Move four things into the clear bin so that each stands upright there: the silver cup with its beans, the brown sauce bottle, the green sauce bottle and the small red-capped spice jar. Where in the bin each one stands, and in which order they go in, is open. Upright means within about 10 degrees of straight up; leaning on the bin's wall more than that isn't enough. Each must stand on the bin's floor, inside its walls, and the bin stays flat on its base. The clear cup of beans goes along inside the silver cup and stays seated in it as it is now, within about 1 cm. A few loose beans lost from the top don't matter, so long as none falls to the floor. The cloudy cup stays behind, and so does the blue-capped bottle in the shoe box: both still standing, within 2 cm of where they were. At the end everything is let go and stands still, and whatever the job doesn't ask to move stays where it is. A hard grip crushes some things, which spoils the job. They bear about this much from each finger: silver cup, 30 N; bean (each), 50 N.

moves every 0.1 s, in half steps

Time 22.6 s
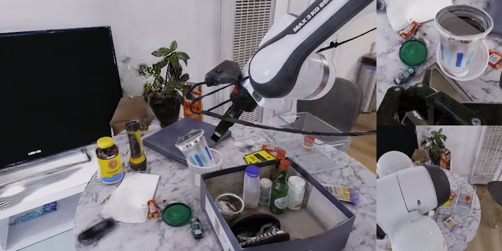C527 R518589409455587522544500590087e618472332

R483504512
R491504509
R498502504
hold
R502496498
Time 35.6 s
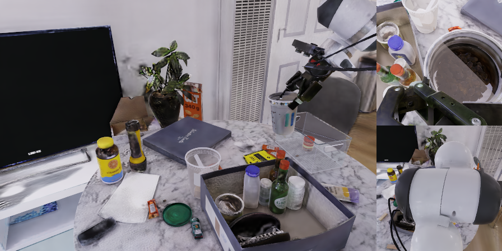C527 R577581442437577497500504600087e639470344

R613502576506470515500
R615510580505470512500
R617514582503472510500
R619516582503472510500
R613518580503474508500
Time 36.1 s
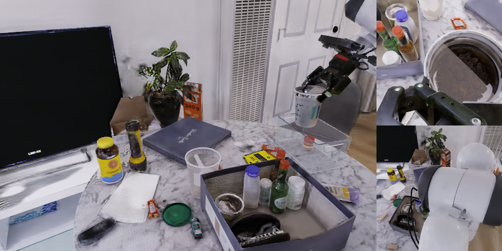C527 R600579451432572487484503599087e645474353

R607522577505478508500
R586530569505482506500
R569536561502484504500
R547542549502486502500
R531544541502490502500
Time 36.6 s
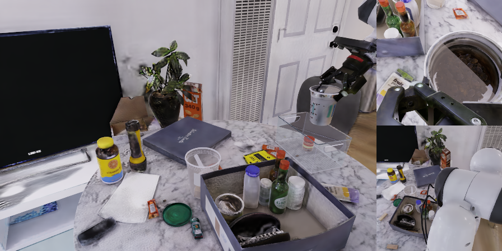C527 R615582458431571482477501597087e649481363

R518542534502492502500
R511538529502494502500
R509526525502494502500
R509518525504494502500
R509512523504496502500
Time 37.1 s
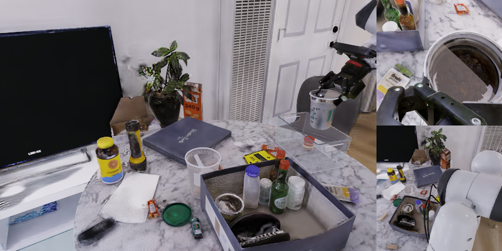C527 R616587459432571481475502597087e649484366

R509510523
R508510521
R508510521
R506510519
R503508514
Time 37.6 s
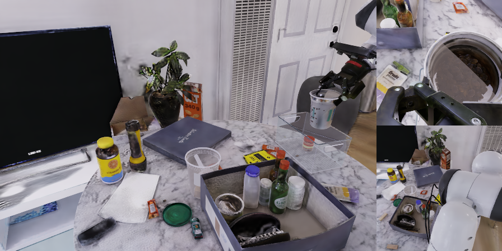C527 R617587461432571481474500597087e649485367

R501506508
R496502504
R496498500
R496496500
R496494498
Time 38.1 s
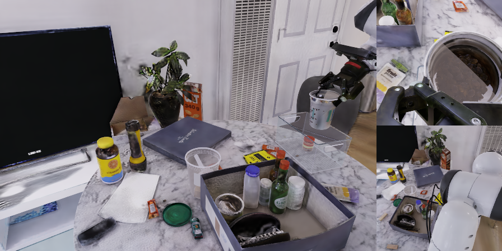C527 R617588462432571481473500596087e649487369

R496496498
R498496496
R498496498
R500496498
hold
hold
hold
R498498498
R498498498
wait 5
R500512498
R498522502
R496546504
R495570509
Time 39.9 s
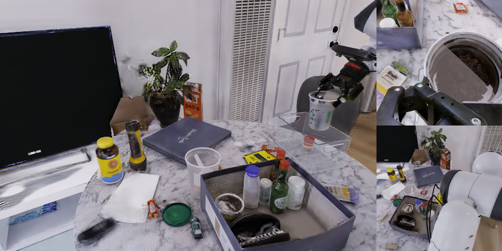C527 R617589461431570481473501596087e649487368

R497598512
R497616512
R499626512
R499626512
R499614514
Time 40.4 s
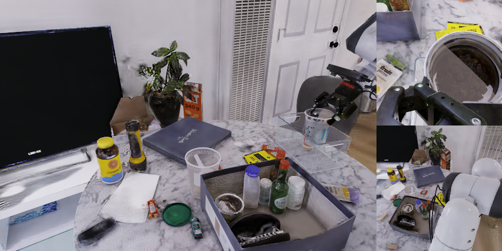C527 R615607460431570480475503597087e648494374

R502602516506496499500
R502588520506496499500
R503580524506496499500
R503568526506498499500
R503562526506498499500
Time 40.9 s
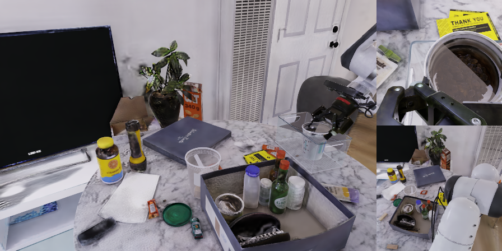C527 R615619459431569480475503597087e648500378

R511554527508496495500
R517548528509496493500
R525540529509496489500
R531536529511496487500
R533532523508494485500
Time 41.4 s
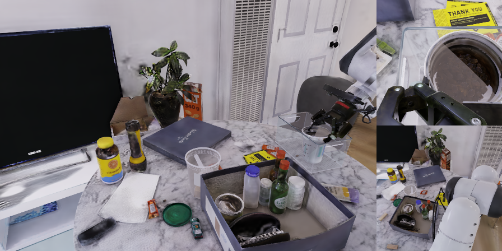C527 R617624461432571482476502597087e648503380

R534532516508494485500
R530532513507492487500
R523530510507492487500
R519530508505492489500
R517528508505492489500
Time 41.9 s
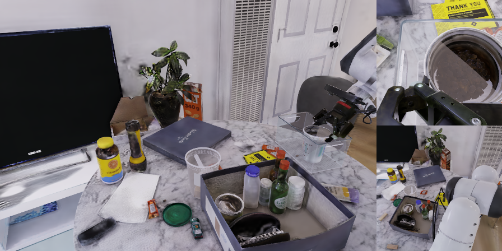C527 R619625462433572483477502597087e648503380

R517528508505492489500
R517528508505492489500
R513526509505492491500
R507520507503494494500
R503514506
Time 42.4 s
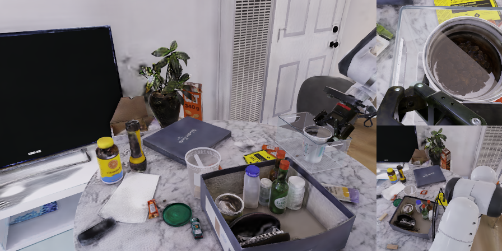C527 R621628463437576482474500596087e647504381

R500506504
hold
hold
R502496500
R502496498
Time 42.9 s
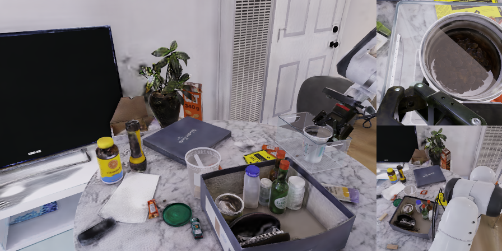C527 R621629463438576482473500596087e647505381

R500496496
R500496496
R500496496
R500496496
R500496496
R500496496
R500496496
R500496496
R500496496
R500496496
R498496496
R498496496
R498496496
R506486497
R514476501
R525460503
R533450507
R535434506
R533422507
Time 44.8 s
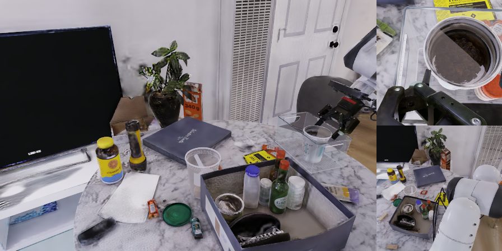C527 R626621464437575483473499596087e649501379

R518396502
R508372497
R484366480498500496461
R466366461499498494461
R436398432508482485463
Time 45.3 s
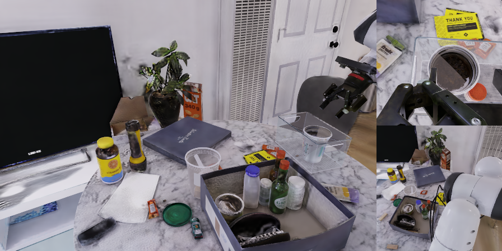C527 R626601465436575483471497596074e650492373

R414430409518466476474
R396464392527454469483
R392488389535446466493
R396502390539442468500
R406504395541440469500
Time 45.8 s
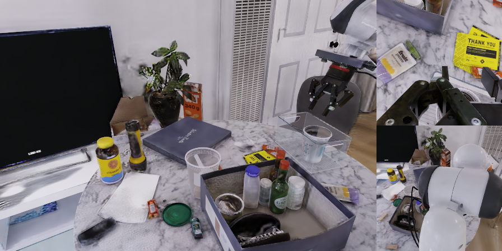C527 R607591447455587478444492583048e641477356

R415502402541438469500
R418500408541438471500
R416496412541438471500
R414496413541438473500
R406494411541438473500
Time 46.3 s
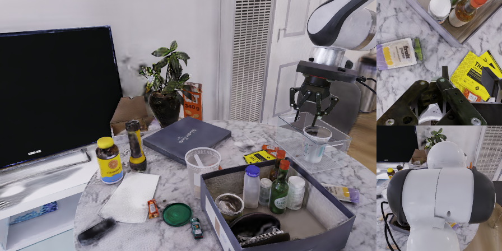C527 R588592427484598487411492546048e636468340

R400494408541440473500
R400494412538448478500
R405496418532458482500
R423506438525470487500
R439514456519478492500
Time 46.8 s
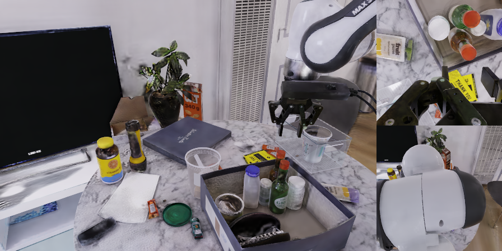C527 R571593410501600504401500513048e635465330

R459524478514488497500
R471530493510496501500
R478530504506500501500
R481530510
R479522512
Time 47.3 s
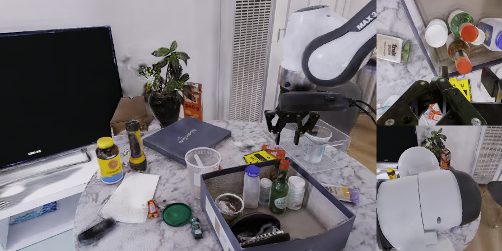C527 R569596407503600507400502509048e634465330

R479516512504502504500
R479510512504502504500
R479508512504502504500
R481506512504502504500
R481506512504502504500
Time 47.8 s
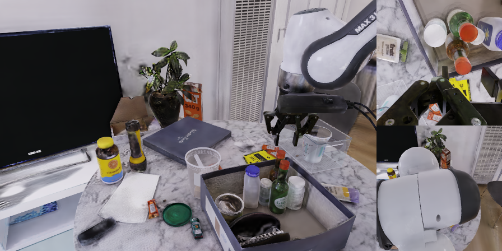C527 R568597407502600507400501509048e633466331

R483506510
R487506507
R491504507
R495500507
R499498506
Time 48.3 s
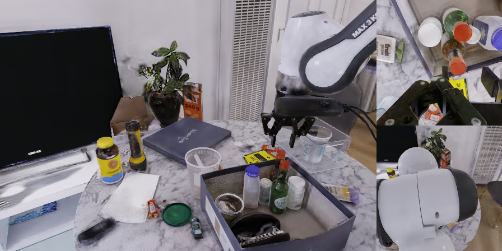C527 R566599408501600509400500509048e632466332

R501496506
R502498504
hold
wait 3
R502512500
R502526502
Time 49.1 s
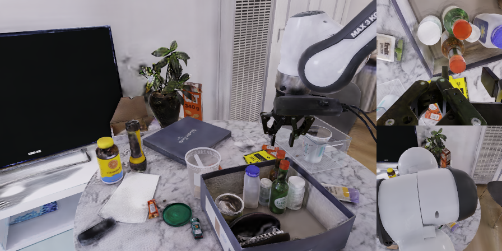C527 R566599408501600509400500510048e631467332

R502548504
R501566508
R499568508
R499562508
R500546504
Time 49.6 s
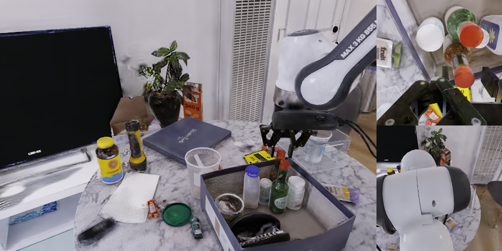C527 R567609409502600508400501510048e627470337

R502532502
R500516502
R500506502
hold
hold
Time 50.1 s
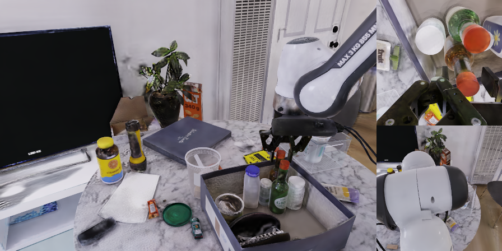C527 R567612409502600508400501510048e625471338

hold
hold
hold
R504500498
R504500496
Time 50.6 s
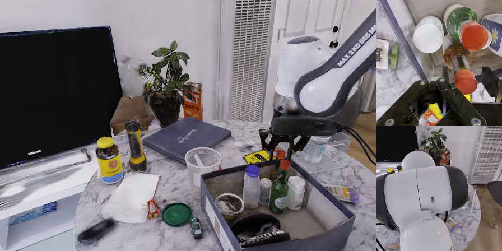C527 R567612409501600509400500510048e625471338

R504500496
R504500496
R504498498
R502498498500500500465
R502496500500500500465
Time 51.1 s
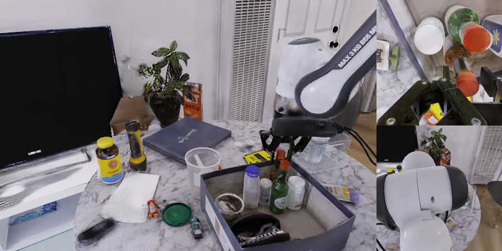C527 R567613409501600509400500509040e625471338

R502496500500500500468
R502496500500500500478
R500496500500500500487
R500496500500500500488
R500496500500500500488
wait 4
R500482500
R500466500
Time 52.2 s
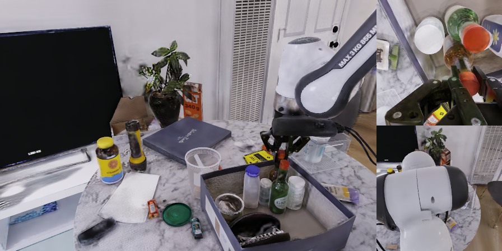C527 R567612409501600509400500509025e626471338

R502432498
R504404496
R506380495
R503366494
R504354498
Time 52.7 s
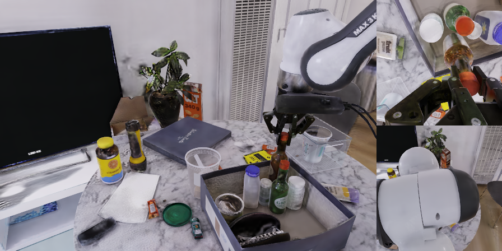C527 R567595409500600510401499511025e633466330

R504348502
R513358525
R523372544
R545410582498492498490
R560442612496488498490
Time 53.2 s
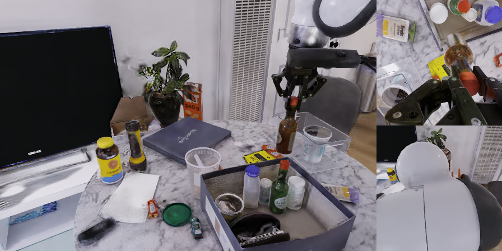C527 R573571416500599511400499509025e643462323

R573476637496486498490
R576496651494484499490
R573510657492482499490
R568516662492482499490
R564516666494480499490
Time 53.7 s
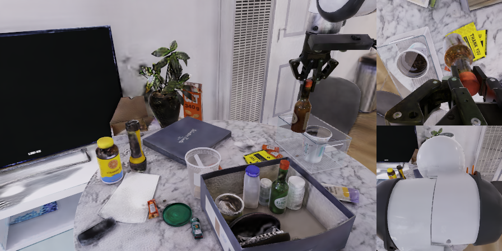C527 R591568438500599512400500502025e642464330

R560516669494480501490
R560514671494480501490
R561514673494478501490
R561516673494480501490
R561518673494480501490
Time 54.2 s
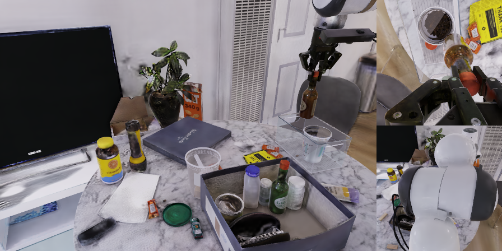C527 R608569466500599511400501492025e637471346

R551518659494482501490
R542518646494484503490
R525520622496488502490
R513520601496490504490
R500522578496490504490
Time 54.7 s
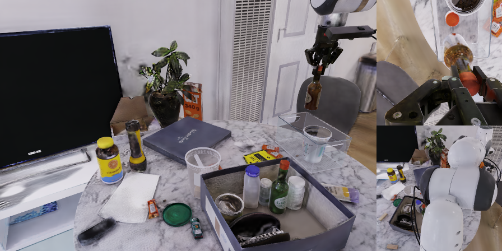C527 R622570489501599511401502486025e636484364

R493524563496492504490
R485526548496492504490
R482530536496494504490
R479524526496494504490
R478520520497494506490
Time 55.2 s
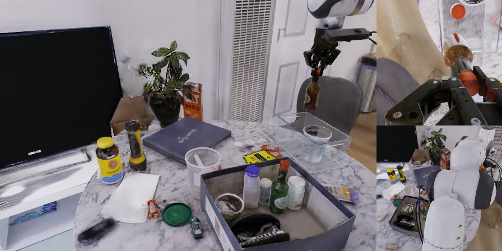C527 R624573494502599510401503484025e636490369

R478514516497494506490
R479510514497496506490
R479510512497496506490
R479510512497496506490
R481508514499496506490
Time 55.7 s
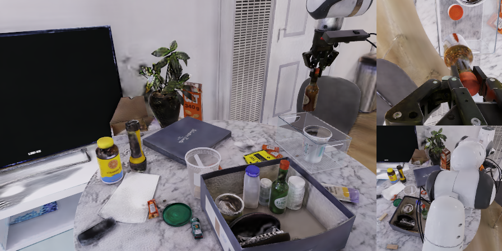C527 R622574494500600509401501483025e636491370

R487502513
R491496511
R497492506
R498492502
R500494498
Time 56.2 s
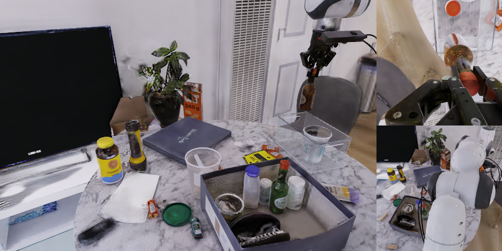C527 R621574496498600509402500482025e636493372

hold
R502500496
R502500496
R502502496
R502502496
R500500496
R500502496
R500502496
R500502496
R500500496
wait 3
R502512502
R505526506500502498490
R507558507
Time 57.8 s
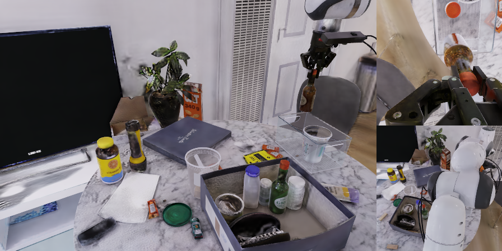C527 R621576496498600508402500482025e636494372

R505586512
R504612516
R502626518
R500624518
R500616518
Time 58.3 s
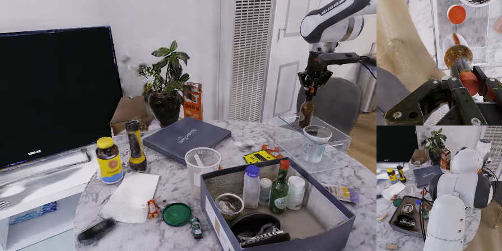C527 R622595495499600507401501483025e635499375

R500596518
R500578520
R501558524
R499546526
R499534528
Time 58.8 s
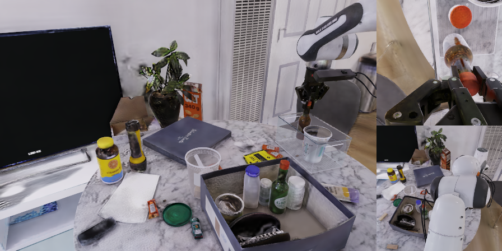C527 R622609495500600506401501483025e634504378

R499528528
R497522530
R497520530506498501490
R497514530506498501490
R497512530
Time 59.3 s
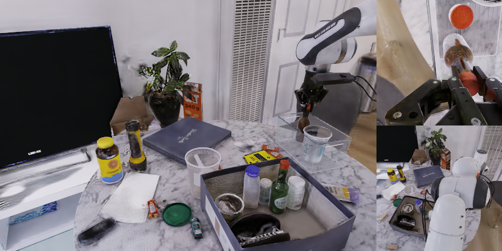C527 R622611495499600507401501484025e634506379

R499508528504498502527
R499508528504498502527
R499506526504498502527
R498510522504498502519
R498514516502498500509
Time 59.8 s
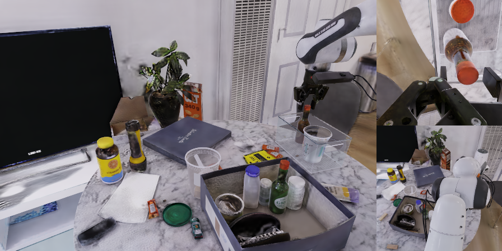C527 R622611498499600508401500483052e634507379

R499516512
R499512508
R500506504
hold
R500494500
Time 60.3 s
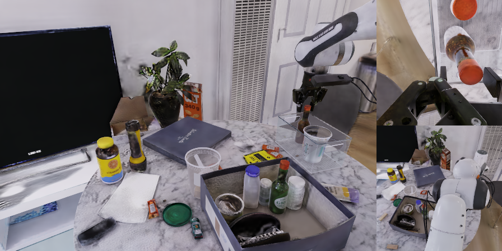C527 R621613499499600508402500482052e634509381

R500494498
R500496498
R502498496
R502498496
R502498496
R502498496
R502498496
R502498496
R502498496
R502498496
R502498496
R502498496
R502498496
R502500496
R501500494
R500500496
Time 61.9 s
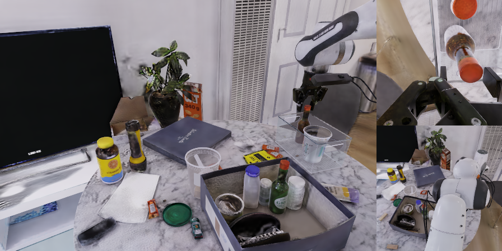C527 R622612499499600509402500483052e634509380

hold
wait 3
R498486498
R500470496
R497434488
R496404480
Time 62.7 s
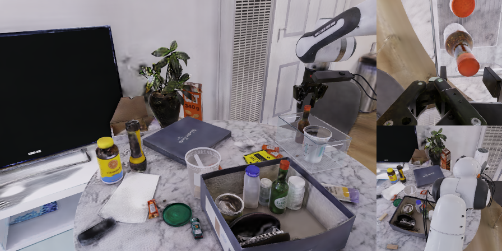C527 R621608499498600510402500483052e634506379

R485400451
R476408424498502498500
R457440384496506496500
R444466353495510494500
R434484336497514494500
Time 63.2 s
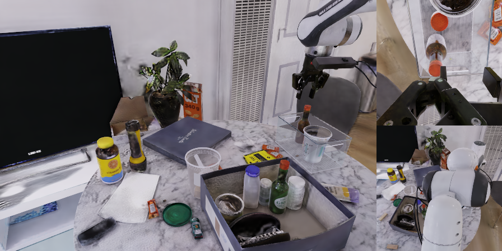C527 R612594486496600508401498483052e632491368

R429492327499516494500
R431494324499518494500
R435490324501520494500
R437488328502520496500
R438486332502520496500
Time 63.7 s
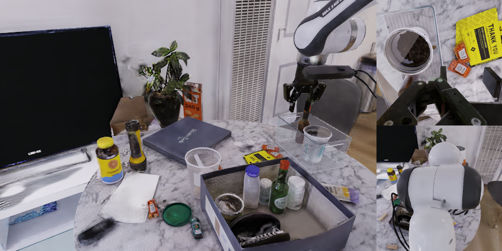C527 R596594458498600507401499490052e629476351

R436484336504520498500
R435484340504522498500
R433484344504522498500
R431484346504520498500
R430484349504518500500
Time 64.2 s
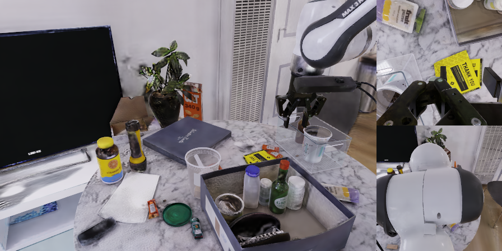C527 R580593423500600505400500500052e633467334

R426486353504518500500
R434488370506516499500
R442490388506514499500
R455500420506512499500
R466510443504512500500
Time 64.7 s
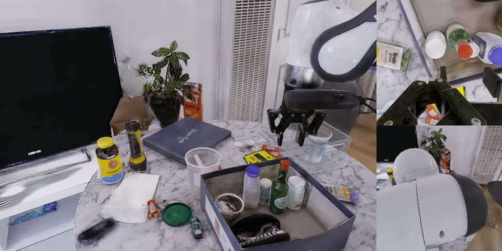C527 R567593398501600505400501506052e637463325

R479520472504510500500
R485526492506508499500
R490526505506508499500
R491526513506506499500
R490520517504506500500
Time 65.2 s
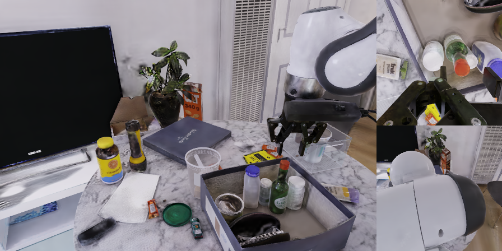C527 R566596393500600505400500507052e637463324

R488514517504506498500
R488508519504506498500
R488504519504506500500
R486502520504506500500
R486504520504506500500
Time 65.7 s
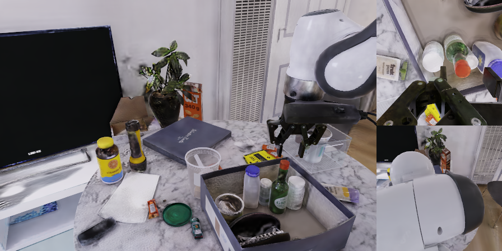C527 R566597393500600506400500508052e636463325

R488504517
R490504515
R491502513
R495500509
R498498504
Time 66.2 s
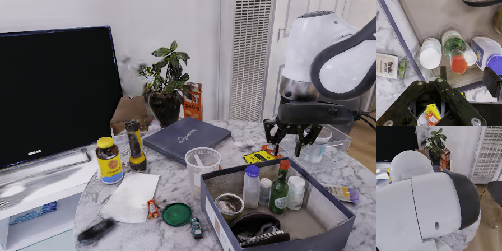C527 R565598395501600507401500510052e634464326

hold
R504498498
R504498498
R504498496
R504498496
R504498496
R504498496
R504498496
R504498496
R504498496
R504498496
R504498496
R504498496
R504498496
R504512498
R502526500
R500548504
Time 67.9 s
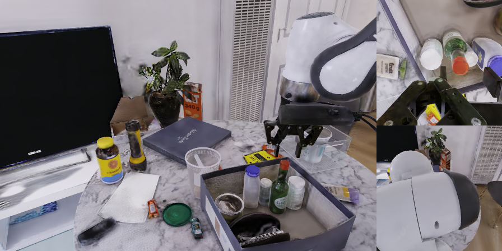C527 R565599395501600507401501510052e634464326

R499568508
R493574513
R492572515
R494558515
R495546513
